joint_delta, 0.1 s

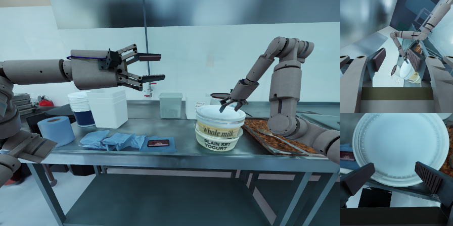R joints 1 83 118 -65 -16 121 -23, 644 -312 251, 51 10 -85, 20 -98 0, 81. L joints -11 67 -52 -111 -61 56 16, 378 32 466, 30 -95 4, -43 -18 -88, 50. Torso joints 0. Base. Head 0 19. Camera 44 1 452, 94 1 -33, 0 -100 -1

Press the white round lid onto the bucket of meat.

R500497500503500496500500 L500500500500500500500501 B500500500
